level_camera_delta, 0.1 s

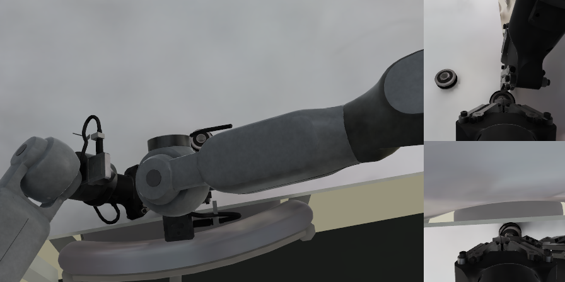R -43 1052 312, 4 98 21, -99 7 -12, 1. L -62 1058 311, 67 74 8, 11 1 -99, 0. Camera 1083, 0 93 38, 100 0 0

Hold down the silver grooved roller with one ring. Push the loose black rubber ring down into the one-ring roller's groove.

R506502501500500500499 L497503499500500500500
